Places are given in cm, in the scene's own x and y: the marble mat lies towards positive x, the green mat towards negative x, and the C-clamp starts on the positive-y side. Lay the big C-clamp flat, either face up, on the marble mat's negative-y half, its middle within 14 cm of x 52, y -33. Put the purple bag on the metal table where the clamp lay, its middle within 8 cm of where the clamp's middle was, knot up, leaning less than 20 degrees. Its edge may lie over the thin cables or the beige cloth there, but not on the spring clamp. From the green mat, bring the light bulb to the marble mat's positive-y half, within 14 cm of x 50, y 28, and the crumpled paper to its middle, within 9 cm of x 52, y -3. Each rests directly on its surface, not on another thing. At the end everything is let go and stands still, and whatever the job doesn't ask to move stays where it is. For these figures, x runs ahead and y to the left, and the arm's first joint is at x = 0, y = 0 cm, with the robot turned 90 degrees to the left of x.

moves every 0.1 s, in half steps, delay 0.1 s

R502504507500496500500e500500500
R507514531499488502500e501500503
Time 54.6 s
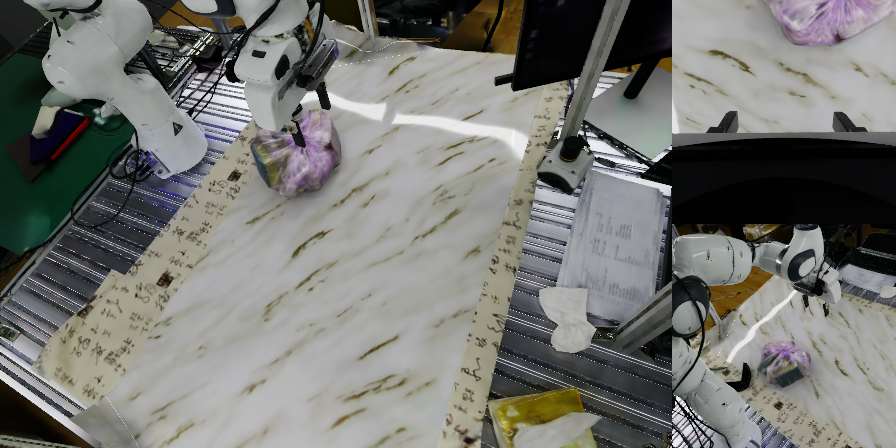C556 R465627383500600502453502412082e367524437

R516528569497474503500e504500506
R523546612495456507500e506500511
R524562653493440508500e507500516
R516576686490424509500e507500520
R501586713487412510500e506500524
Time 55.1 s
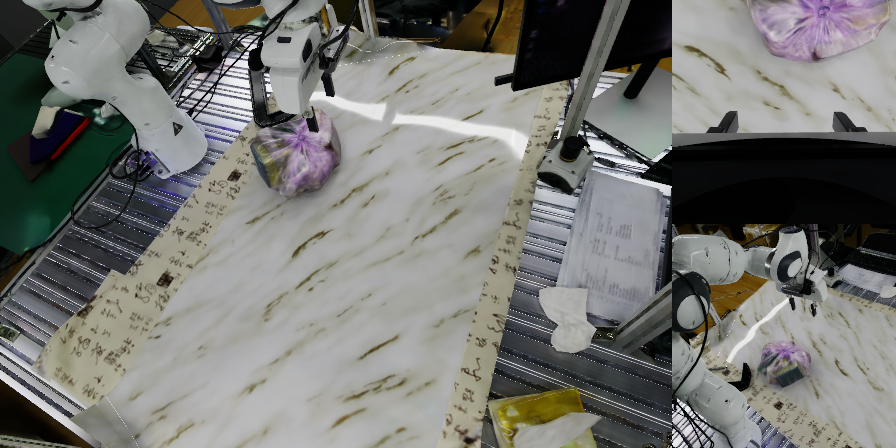C556 R468634400496600501473500404082e368524438

R479594730486400509500e503500527
R454596740486392509500e499500530
R426598741487384510500e497500531
R398596735487380510500e492500531
R372594719490378509500e488500530
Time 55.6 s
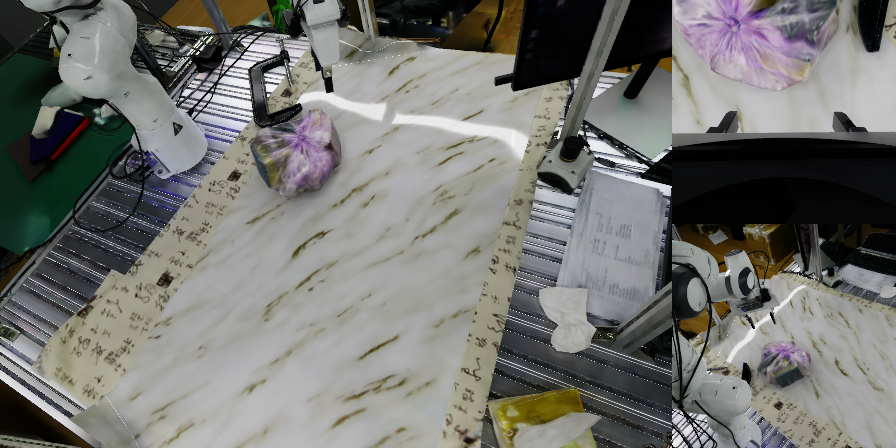C556 R463652446491599489536493407082e370524444

R351588697490376509500e485498528
R335582670492378510500e481498527
R327576641494382510500e480498524
R330568612494390510500e479498520
R339558583495400509500e479498515
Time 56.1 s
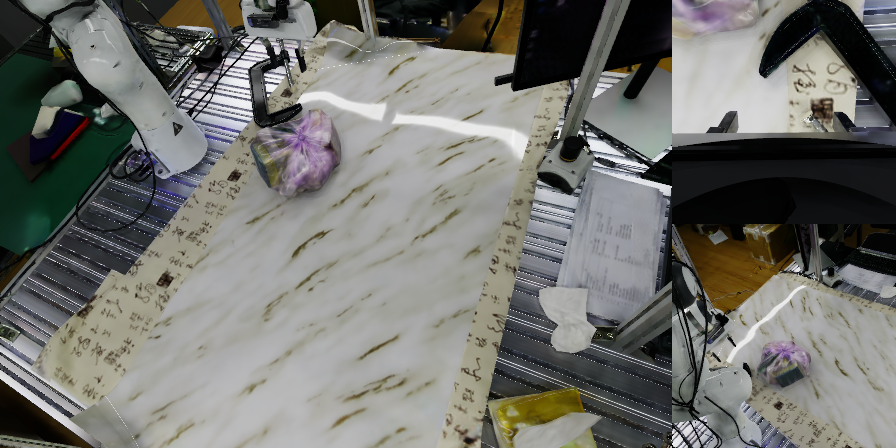C556 R434668483496597478591495459082e368524450

R353548559495410509500e480500512
R375540540497424507500e484498509
R403530523500440506500e485498505
R438520510500458504500e491498501
R469510503501474503500e494498498
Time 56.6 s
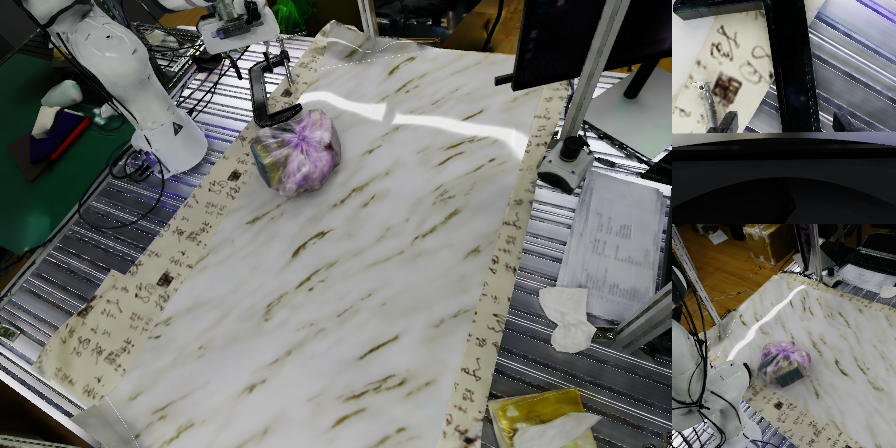C556 R408677494502596474600500508082e365524453

R489502500502486501500
R500500500502492501500
R503500499503494499500
hold
hold
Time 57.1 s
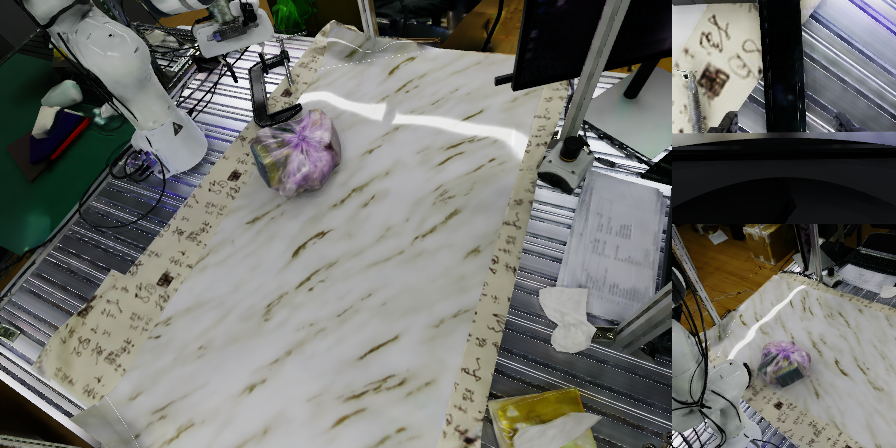C556 R405678495503596473599501514082e365524454

hold
hold
hold
hold
hold
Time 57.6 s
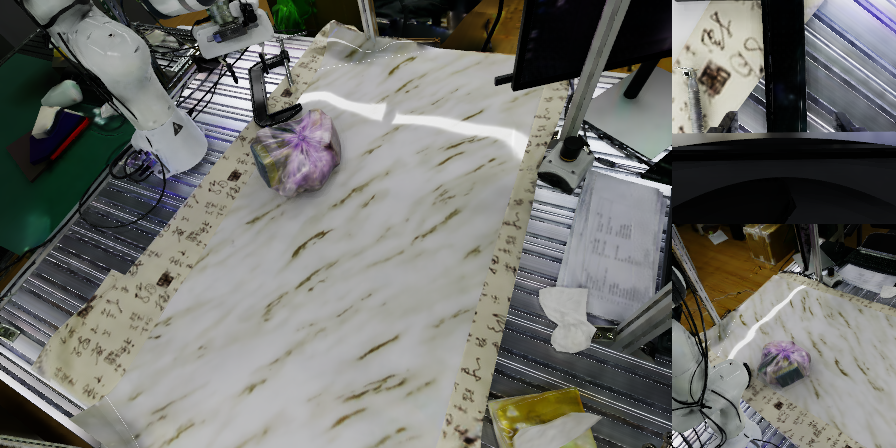C556 R405678495504597474599500516082e365524454

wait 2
R501512498
R501528498
R499540497
R498550499
R498546499497506501500
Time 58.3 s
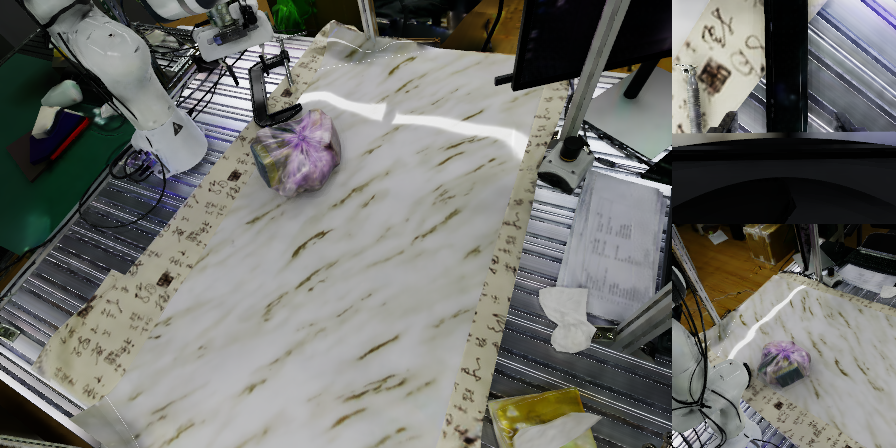C556 R405680495506597476598499519082e366525455

R502544501497506503500
R506540502497506501500
R511534504497506501500
R513532505498506499500
R512532507497506501500
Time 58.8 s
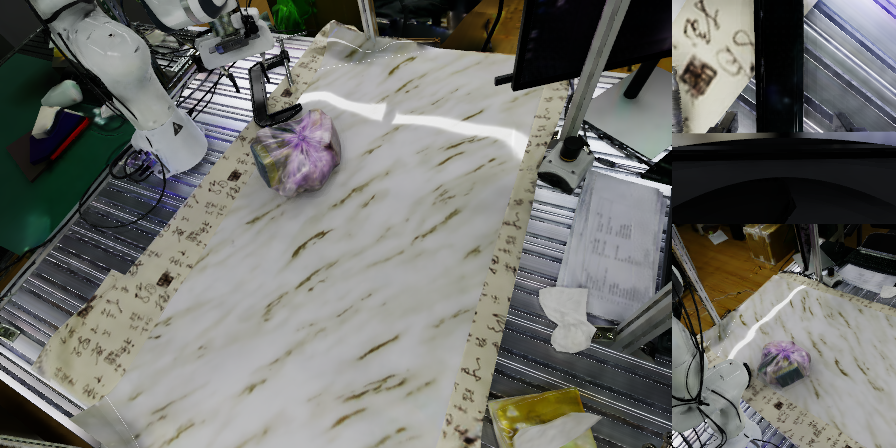C556 R404685494505597475598500519082e371526460

R510530506498506499500
R510528506498506499500
R509526504498506499500
R509524504499506502500
R509524505499506502500
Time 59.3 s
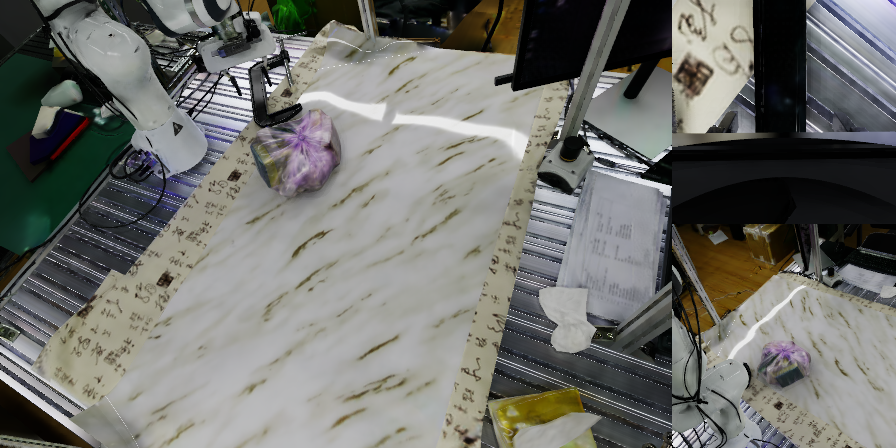C556 R404688494505597475598500519082e374528463

R510520506498506499500
R511518504498506499500
R511516504498506499500
R509514505498506499500
R509514505
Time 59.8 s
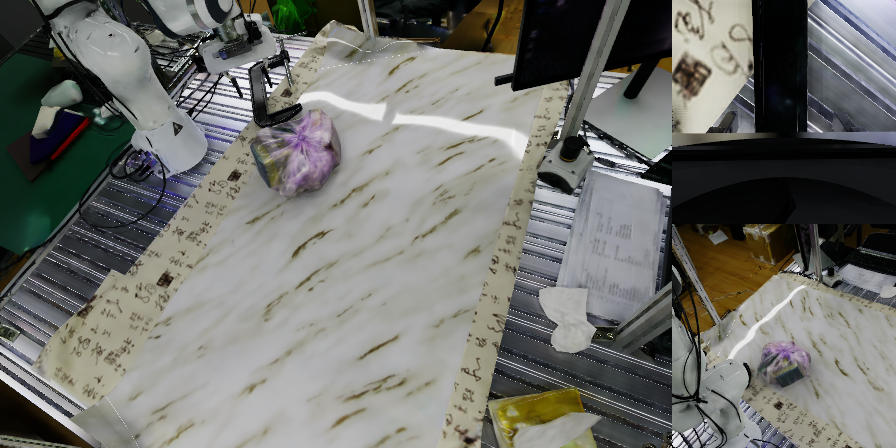C556 R404689494505597475598500519082e375528465

R509514505
R507512505
R506510502
R504506501
hold
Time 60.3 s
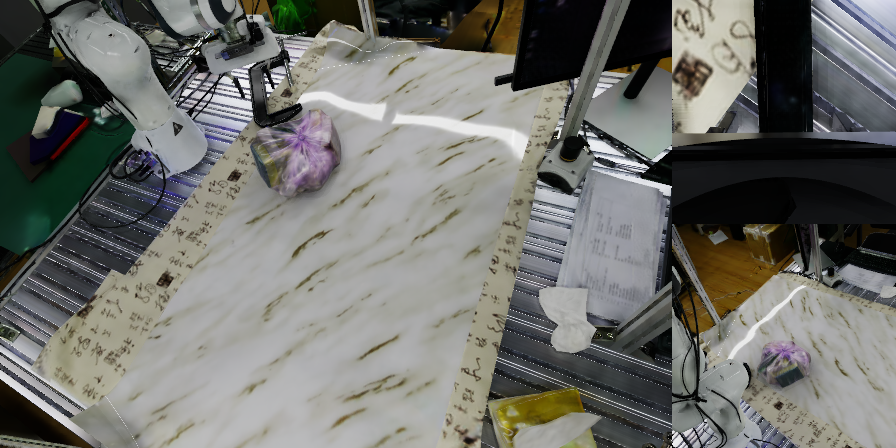C556 R405691494505597474599500516082e377530467

hold
R497496501
R496496500
R496496499
R498496499
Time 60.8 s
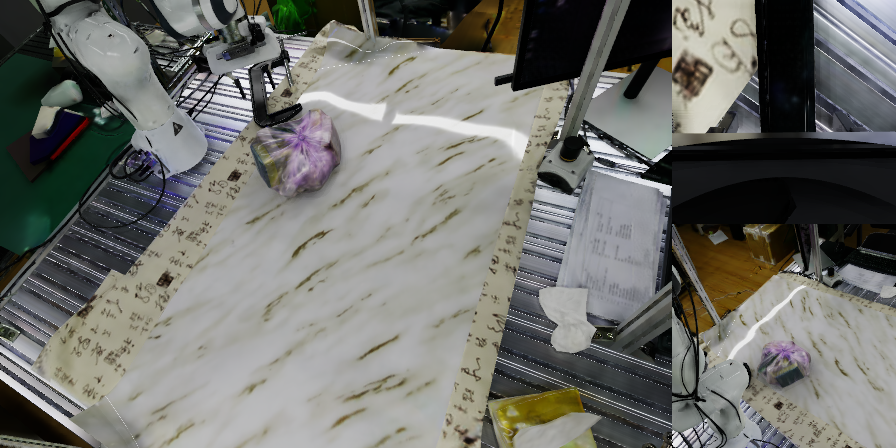C556 R405692495504596474599500516082e378530467

R499496497
R499496497
R499496497
R499496497
R499496497
R499496497
R499496497
R499496497
R499496497
R499496497
R500496500502500501460
R500496500500500500460
R500498500500500500460
R502498501500500500460
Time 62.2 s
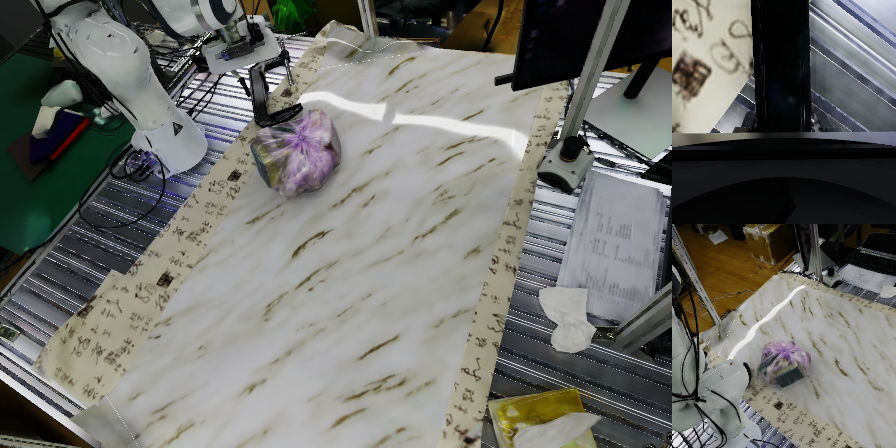C556 R405691494504597474599500516048e378530467

R502498501500500500460
R502498501500500500460
R502498501500500500460
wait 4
R502494501
R502488501
R502478501
R502468501
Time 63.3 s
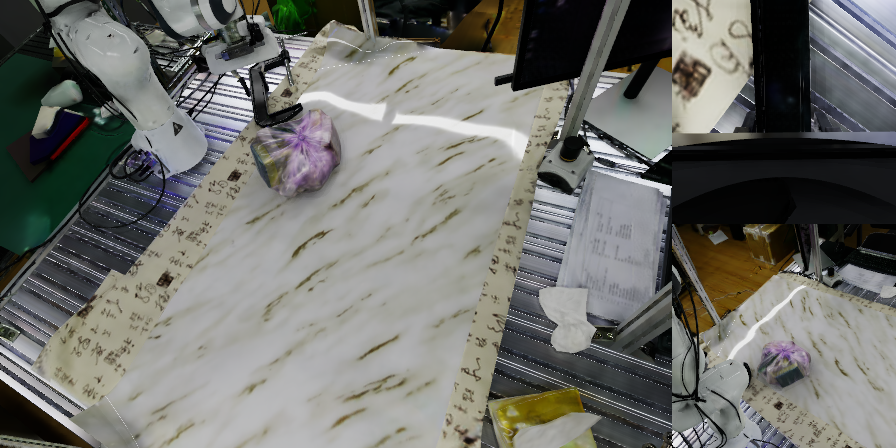C556 R405691494504597474599500516047e377530466

R502456501
R502442501
R504426501
R507412503
R510400506500500494490
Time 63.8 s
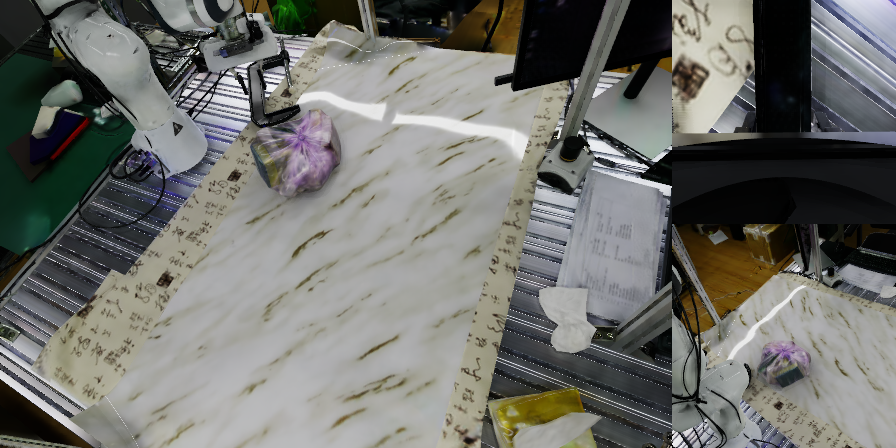C556 R404688494501596474599503516047e374528463

R513392510502500494490
R515382517503502493490
R515376523503504493490
R515368527503506493490
R517362532505510493490
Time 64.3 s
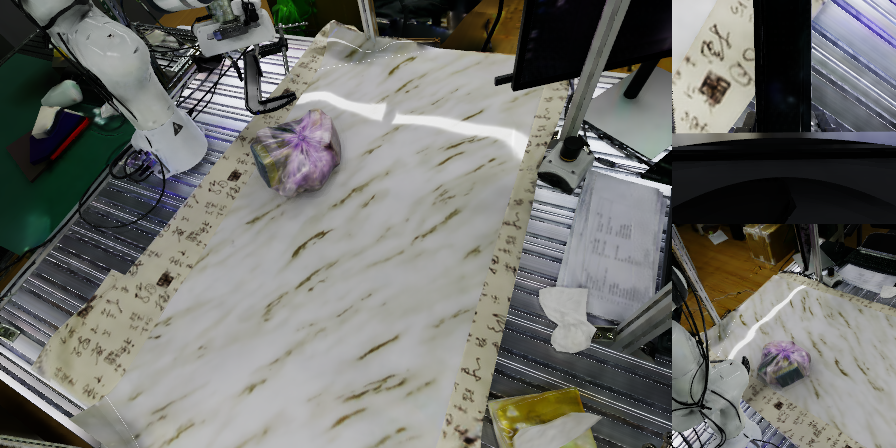C556 R406675493501596472599503513047e363524451

R532364512505514493490
R547368495505518493490
R560388472504522495490
R567406453506526496490
R555428468506520496490
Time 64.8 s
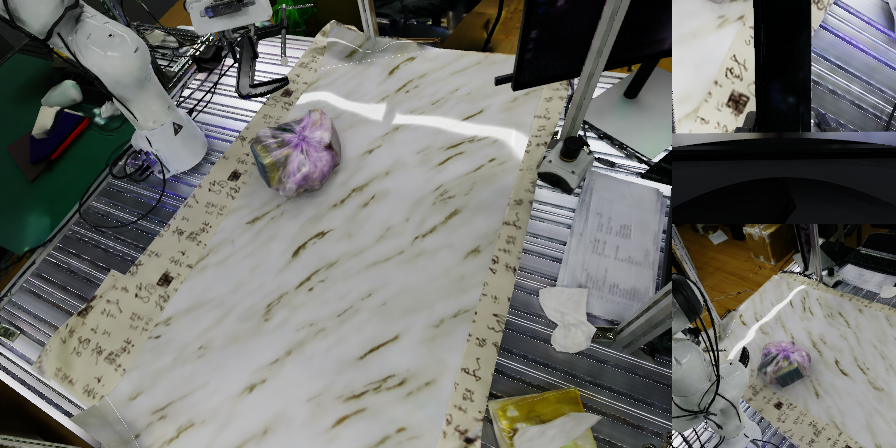C556 R410659489499596472600502503047e352523436

R558440462504518495490
R558448456502518494490
R564450445500520494490
R574450432501522492490
R578450425499522491490
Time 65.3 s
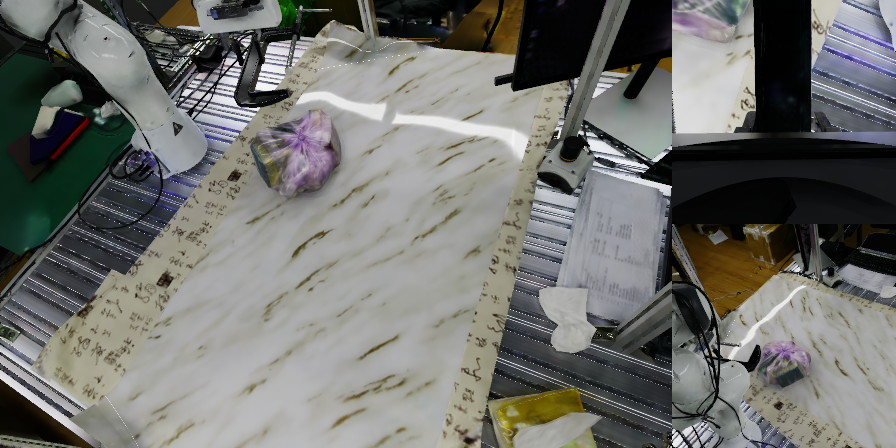C556 R416657478493596474599504488047e349524432

R580450422499524491490
R578450421499524491490
R576450420497522490490
R574450419497522490490
R575450417497522490490
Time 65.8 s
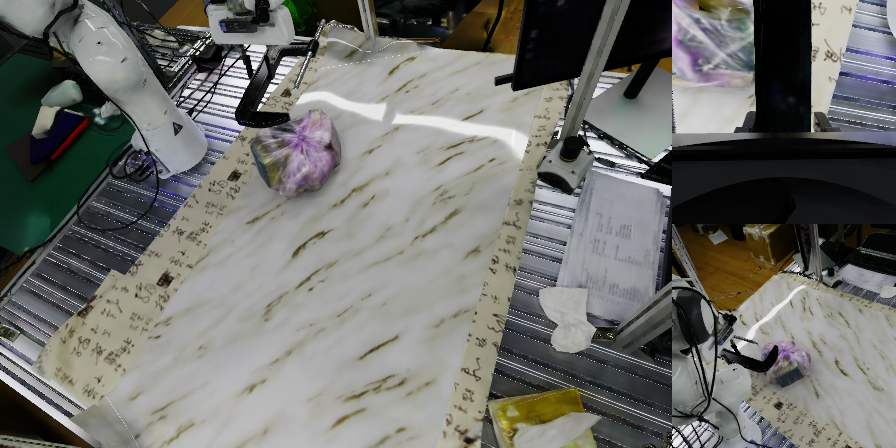C556 R424657462488596476596505471047e348524431

R574450415497522490490
R573450410495524490490
R571450405495524490490
R570452403495524490490
R565452399493522491490
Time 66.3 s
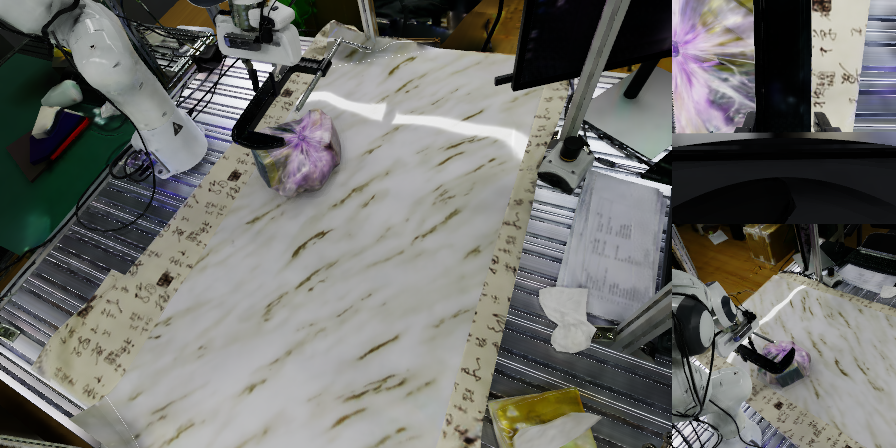C556 R428657446484597479590505456047e347525430

R564454396493522491490
R560456395493522491490
R559458392492524493490
R556458389492524493490
R556460384490524494490
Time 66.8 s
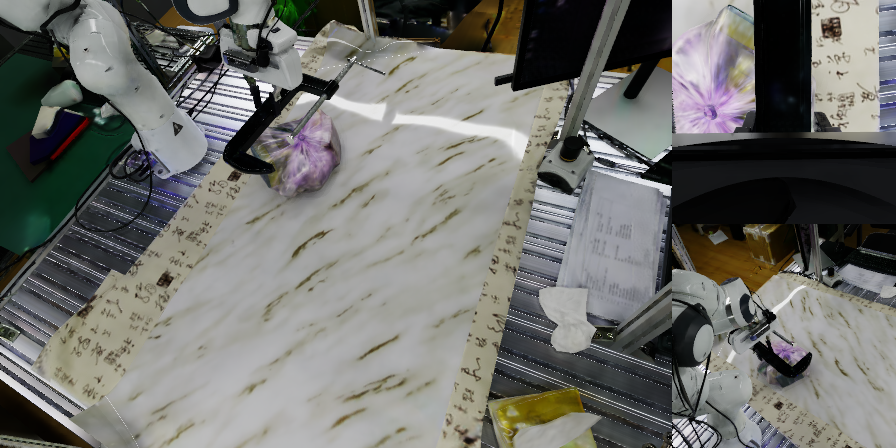C556 R430656430482597483581505442047e346525429

R553462381490524494490
R551464378489524496490
R548466375489522496490
R547466372488522498490
R546466370486522497490
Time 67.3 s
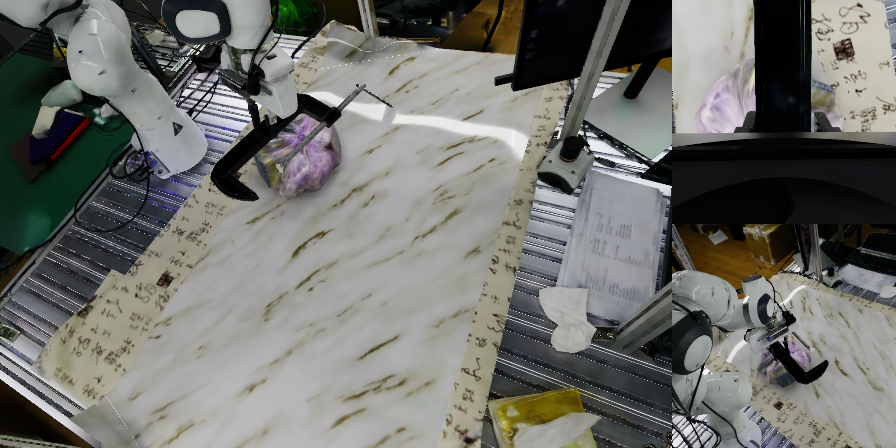C556 R430656413480597487570505429047e346525429

R545468367486524497490
R541468366486524497490
R539468365486522497490
R536468362486522497490
R535468361486522497490
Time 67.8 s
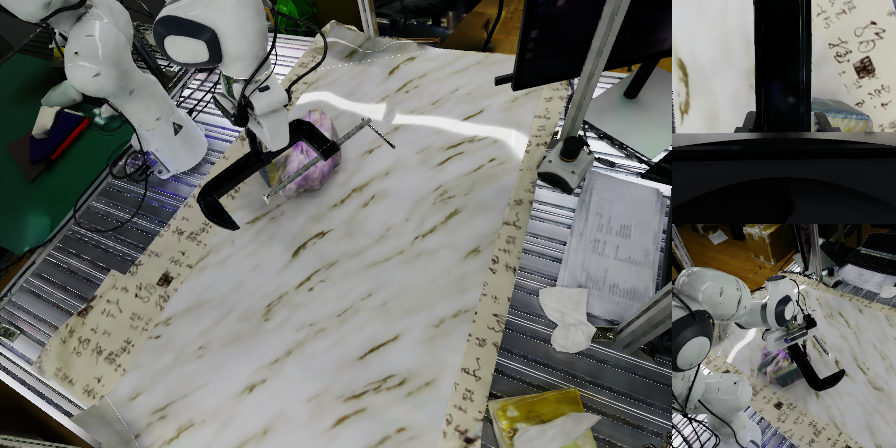C556 R429656396478597491558506418047e351524429

R535468361488524498490
R532468362487524499490
R534468363489526500490
R534468363489526500490
R535468359489526500490
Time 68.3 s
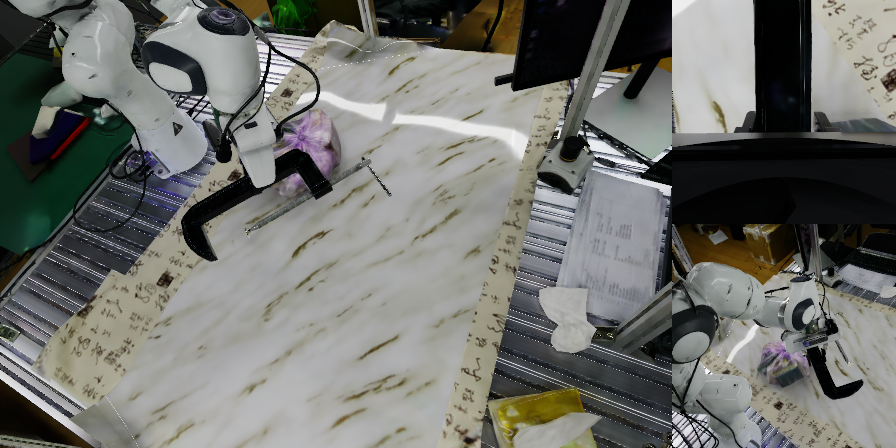C556 R426656378476597494544505410047e357524428

R534470357487524499490
R533472354487524499490
R531476353487524501490
R528484354487524501490
R528492354486524503490
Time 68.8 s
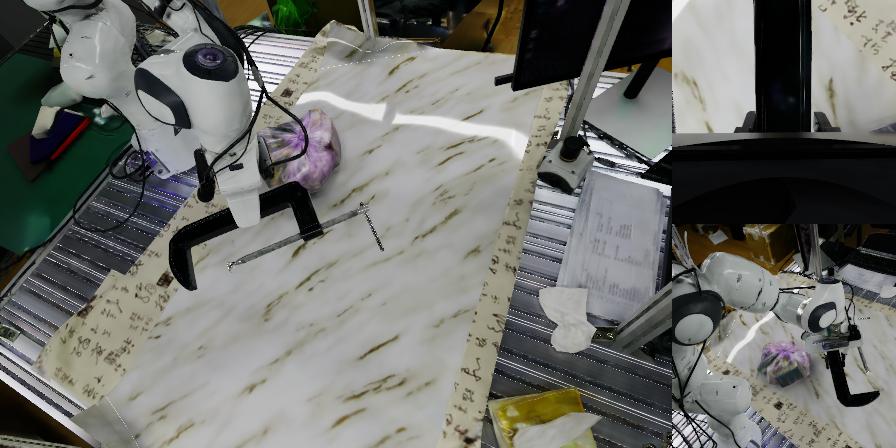C556 R424657361476597499528506404047e369526428

R528504356486524503490
R529514359485524505490
R530528366485522505490
R532538373487522506490
R535552387488518504490
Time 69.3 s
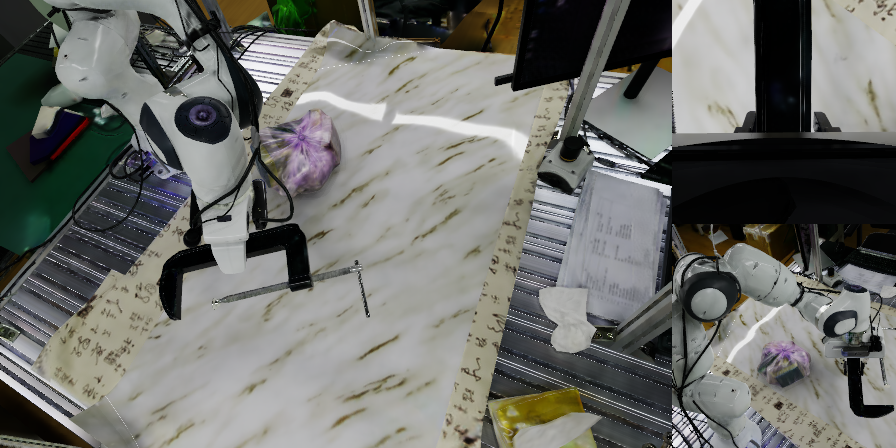C556 R421664345476597503511505401047e387531425

R535560398488516504490
R535566410489512502490
R534564423489510502490
R534542434489506500490
R533532442489504500490
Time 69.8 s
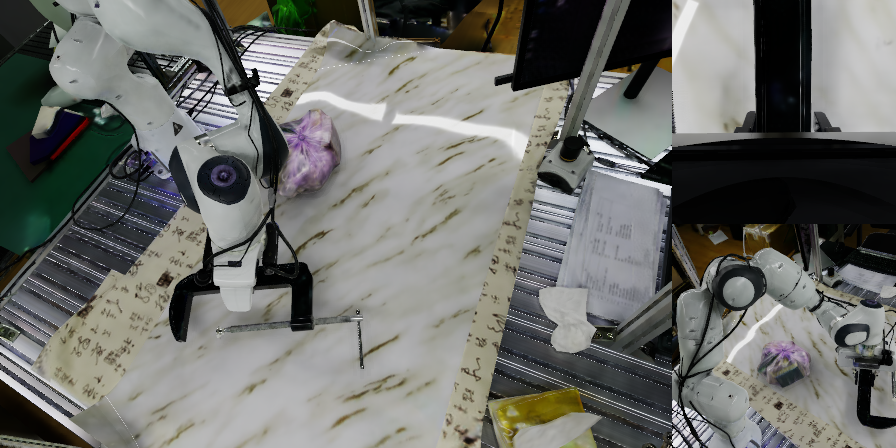C556 R421679337474596505499504400047e403542418

R534520447490502498490
R534514451490500498490
R531504452492500499490
R528502455492500499490
R526500456493500497490
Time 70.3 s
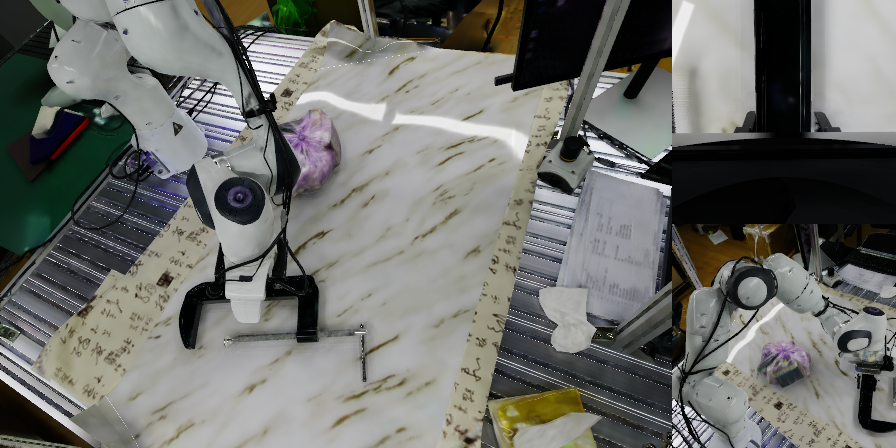C556 R422687335473596505497504400047e409548415

R525502458493498497490
R522502459492498499490
R523504464492498499490
R522508466494498500490
R521514467494498500490
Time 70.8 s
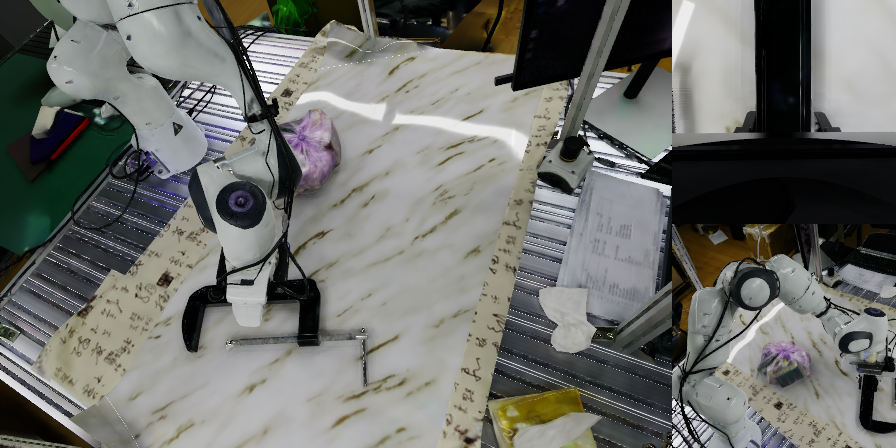C556 R423689334474596504496503400047e409549414

R520512469494498500490
R520512469494498500490
R520512471
R519510473
R517510472
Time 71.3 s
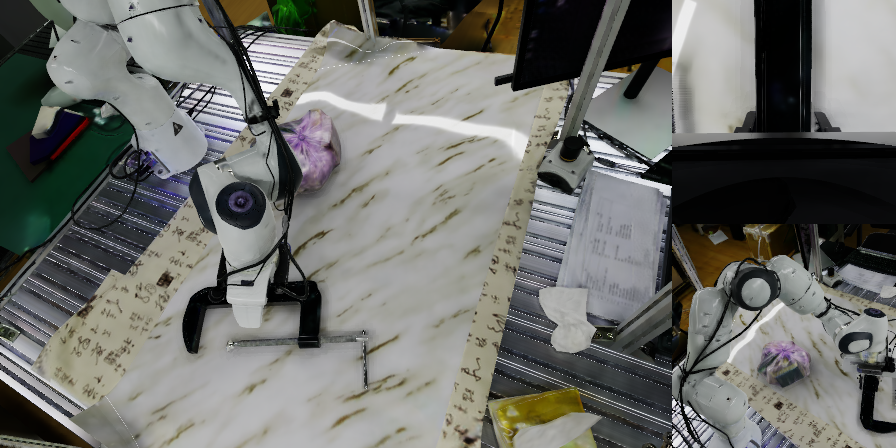C556 R423689333475597503496502400047e410550413

R517510472496498500527
R516508474497498501527
R512508481497498501523
R499514497
R487518510502500505500
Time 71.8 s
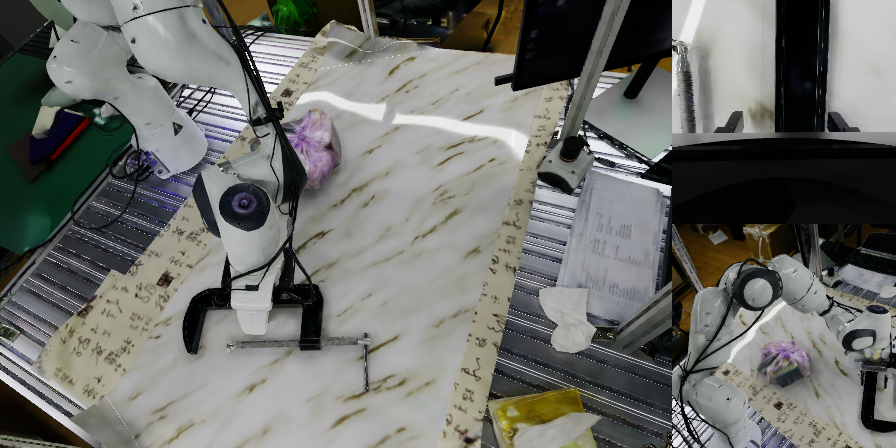C556 R427688328476597500497499400072e411551413

R487520512502500505500
R487518512
R488516508
R492510505
hold
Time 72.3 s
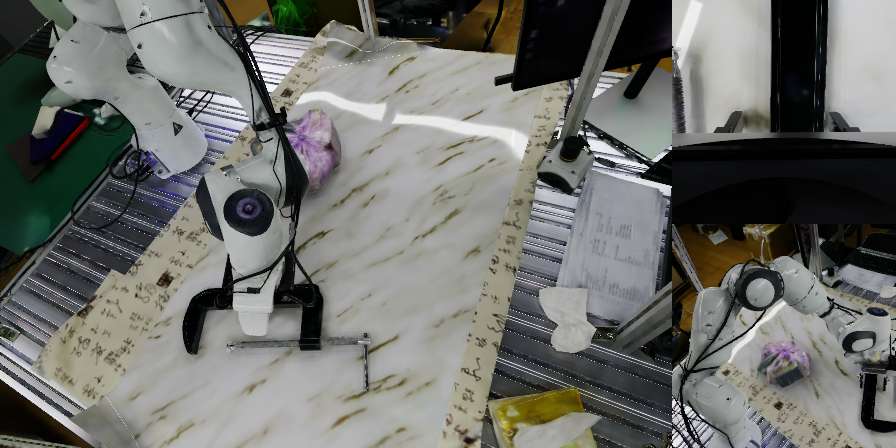C556 R425691329474596501497500400073e412553412

R506492502
R506492502
R506492502
R506492502
R506492502
R504492501
R502492501
R499494502
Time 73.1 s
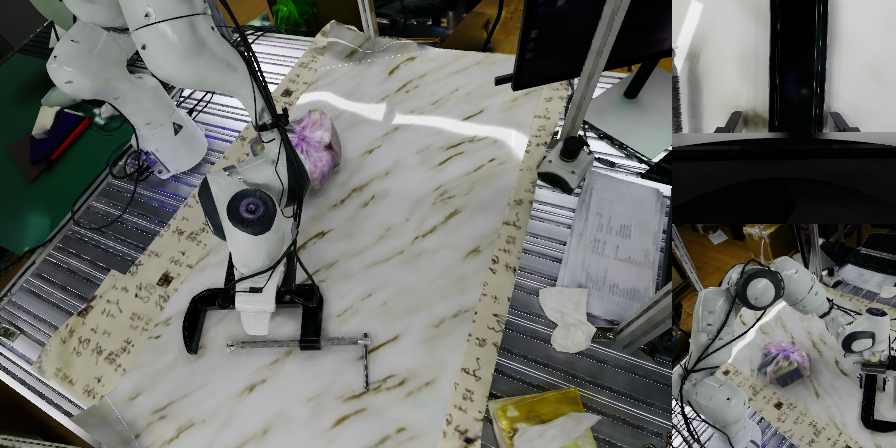C556 R426691329474596501497500400072e412553413

R497494501
R497494501
R497494501
R499494504
R499496504
R498498506
R499500504
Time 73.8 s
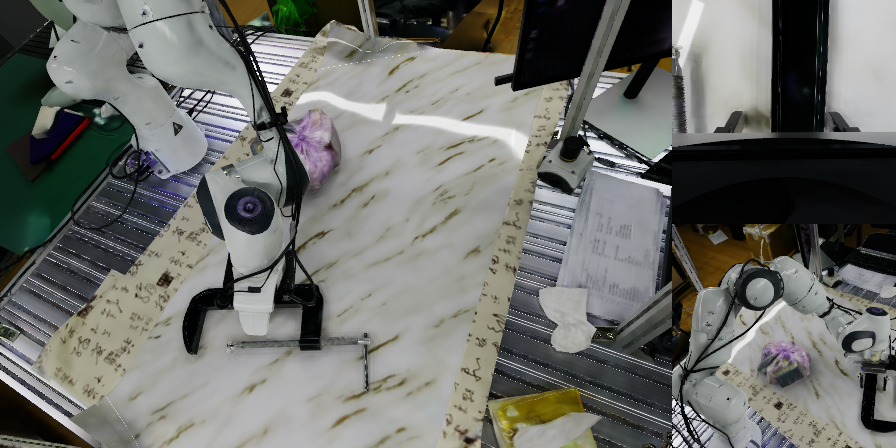C556 R426690329474597501497500400072e412553413

hold
hold
R500476500
R500450500
R499408502
R498372506
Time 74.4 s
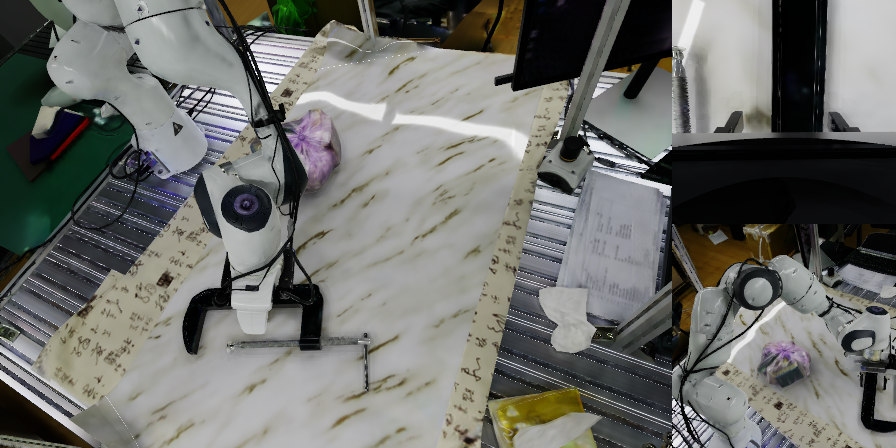C556 R426688329475597500497499400073e410551414

R495344507501500503468
R495332509502500501468
R494330510502500501481
R492334510
R493384506
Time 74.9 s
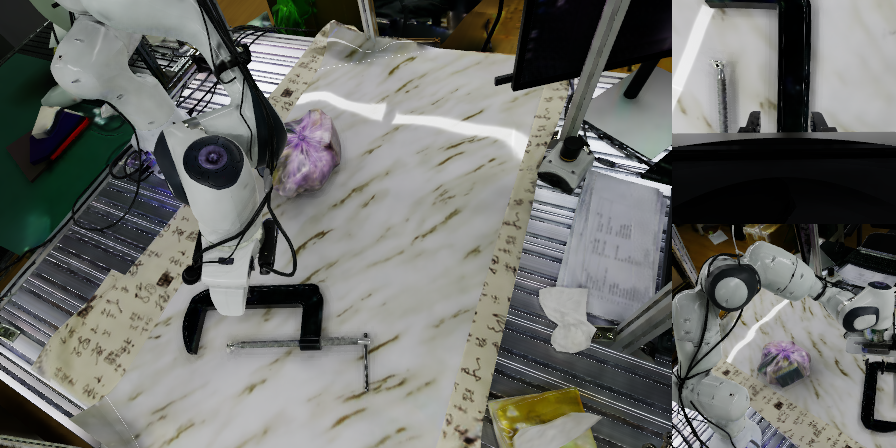C556 R426661329476597501497500400041e399538420

R495432502
R495470496498500506500
R492492493496500509500
R493498491496500511500
R494496489496500511500
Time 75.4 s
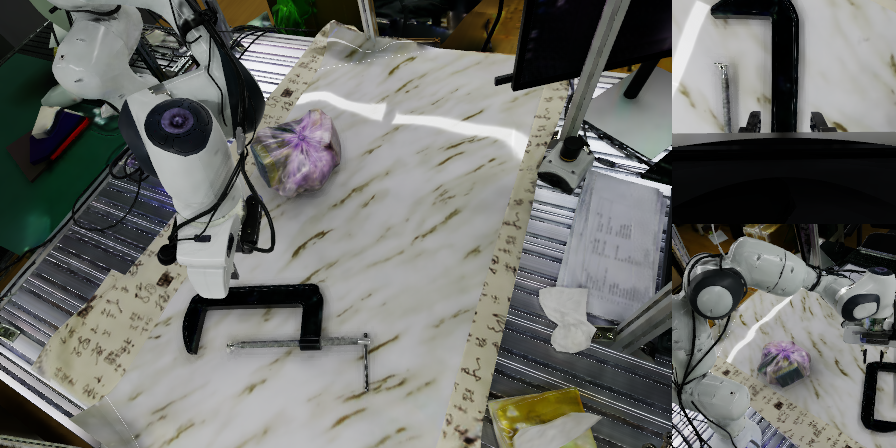C556 R426650331478598503497502400041e389533423

R498496489496500509500
R501496487498500506500
R501496487
R501498487
R500500489
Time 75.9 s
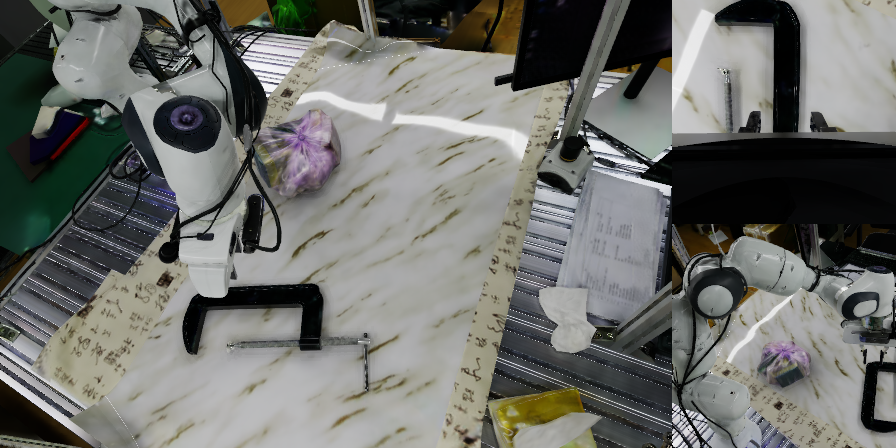C556 R426649331475597502497501400041e390533423

R498500493
hold
hold
hold
hold
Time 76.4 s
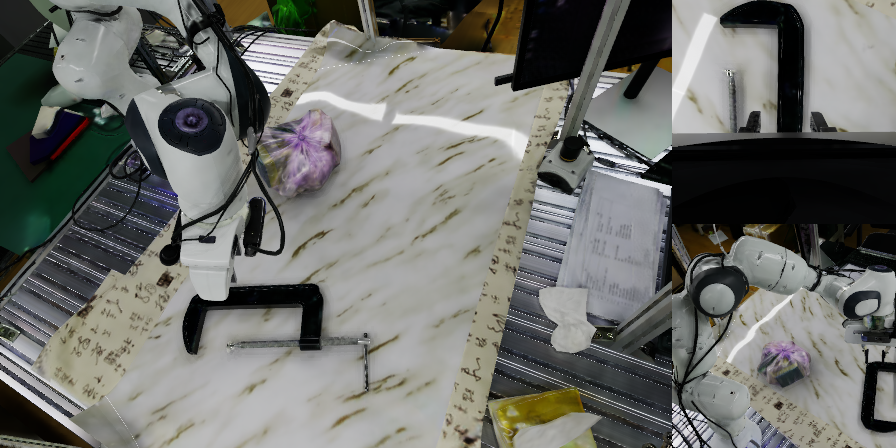C556 R425649329473596501497500400041e391534423

hold
R509504514e493496502
R530518550504494495500e484492507
R562532606509488493500e471484514
R592546673513482488500e453474522
R609546733515476484500e429462535
R578524687508480484500e429464528
R565508708507476481500e409458536
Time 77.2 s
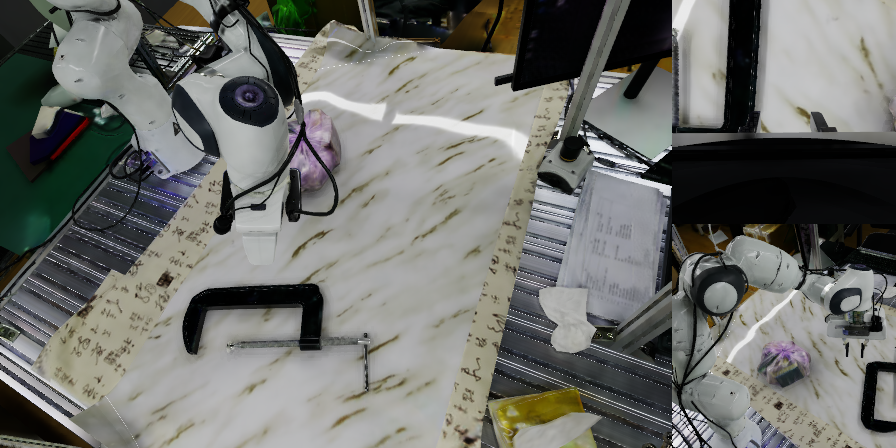C556 R439657351474596505505507400041e390532426

R549496727503472480500e393454542
R540492762502466479500e380454554
R519490705500474483500e397464544
R501486702496472483500e394468547
R481486681494472483500e393472549
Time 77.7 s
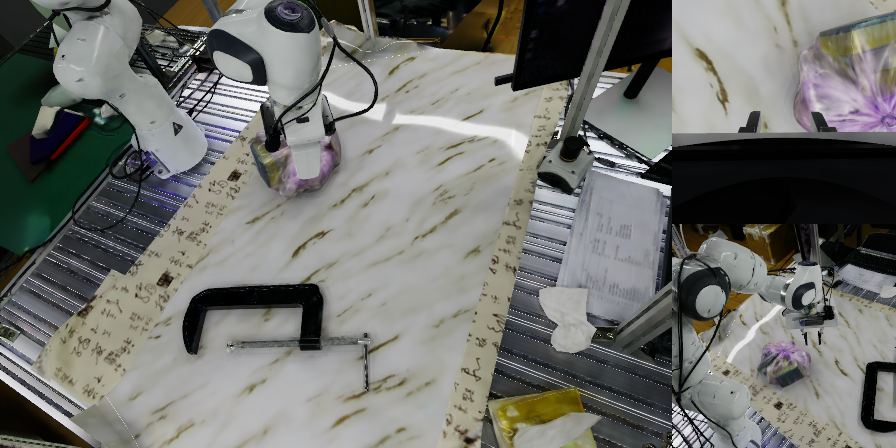C556 R451659391479598504523509403041e379527433

R468490672489472483500e394476551
R459492645489474485500e400482549
R459492596488482487500e414486540
R467492547492490488500e435492524
R476492512495496490500
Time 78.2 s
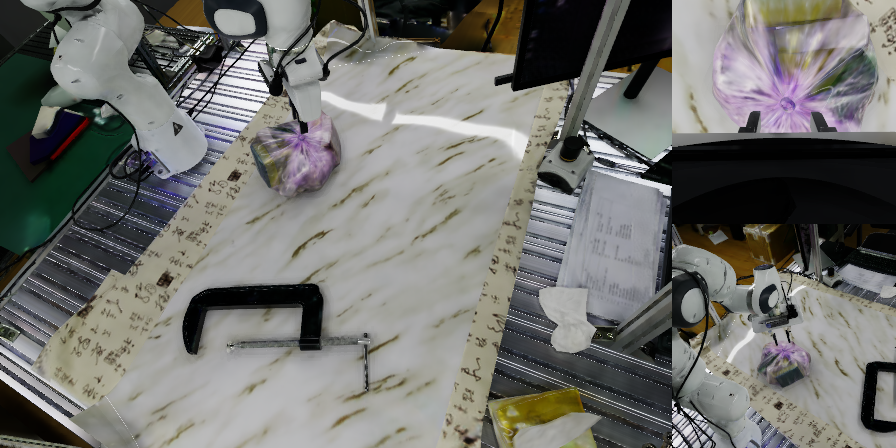C556 R449658420483599497538503408041e368524440

R484494496497498492500
R489496496497500492500
R490496498498498493500
R491496501498498493500
R491496501498498493500
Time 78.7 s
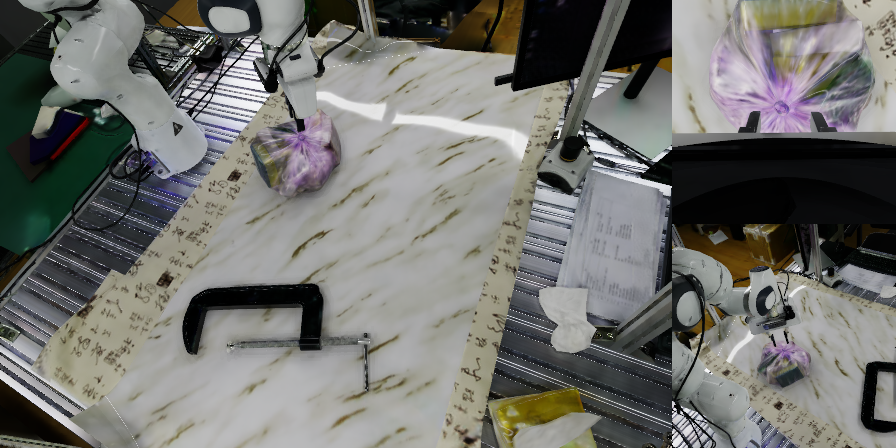C556 R447658420485599495539502408041e365524441

R491494501
R493494502
R497496501
hold
hold
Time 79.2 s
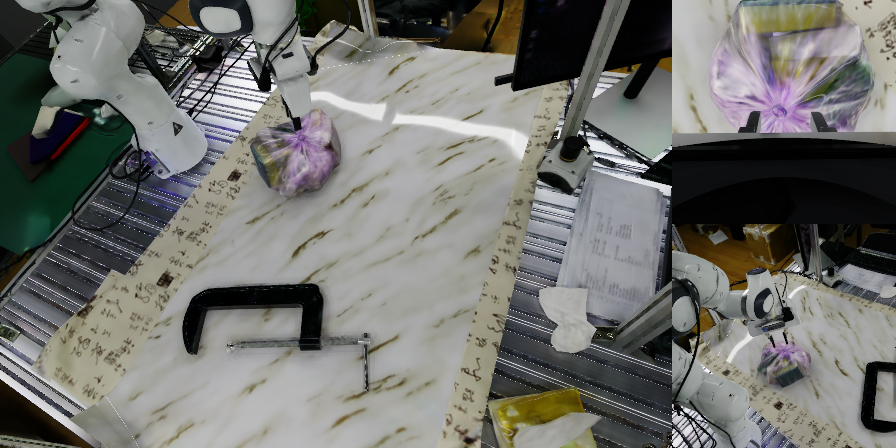C556 R446657420488599495539500408041e361523442

R504504500
R503504499
R504504500
R504504500
R504504500
R504504500
R504504500
R504504500
R504504500
R504504500
R504502500
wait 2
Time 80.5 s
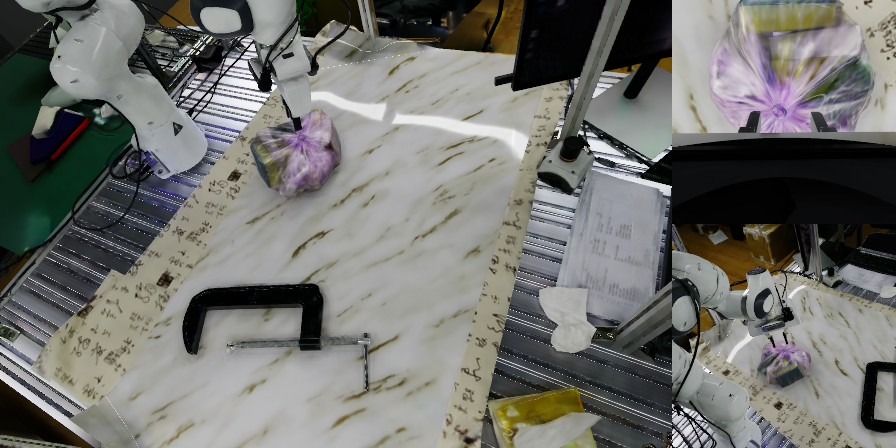C556 R446657420488599495539500408041e362523442

hold
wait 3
R497512501
R497526501
R497538501
R497542501
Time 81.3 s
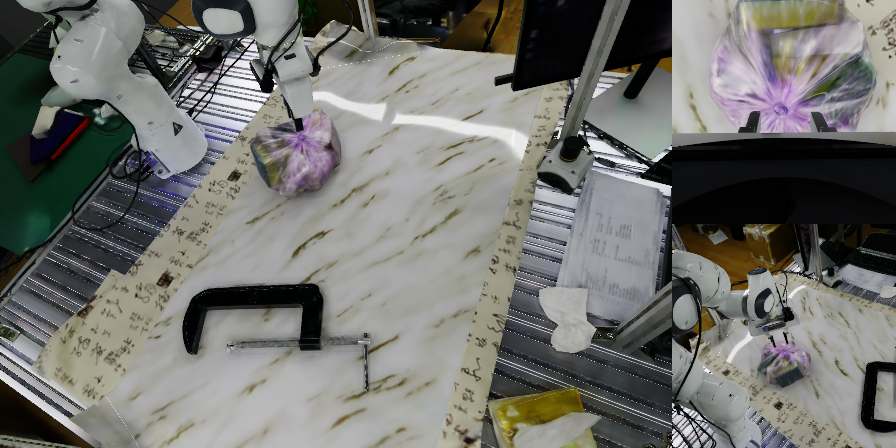C556 R447659420488599495540500408041e364523441

R496536500
R494530500
R494524498
R494520498
R494520498
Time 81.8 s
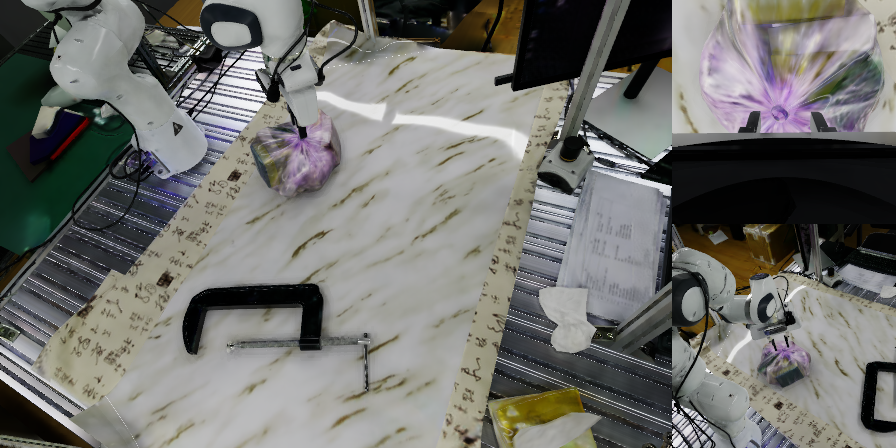C556 R447664421487599495541501409041e369524440

R494520500
R492520499
R492518499
R492512499
R492508499
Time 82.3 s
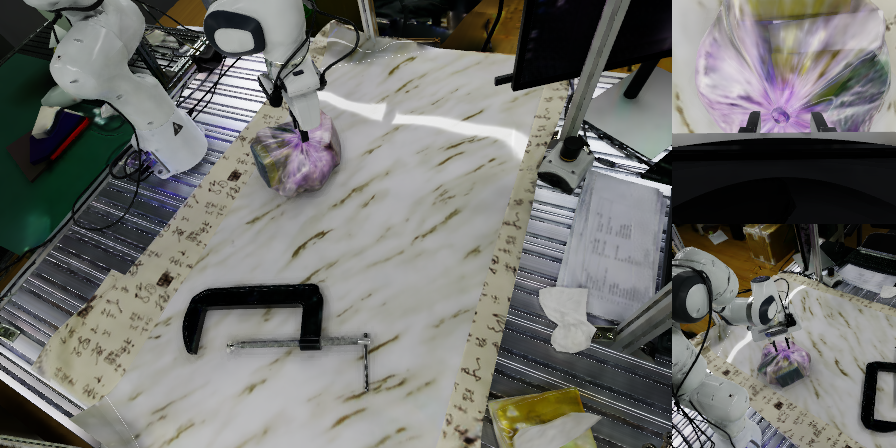C556 R447667420487599495541501409041e372525439

R492504499
R492502499
R492502499
R492502499
R493502502
R496500500
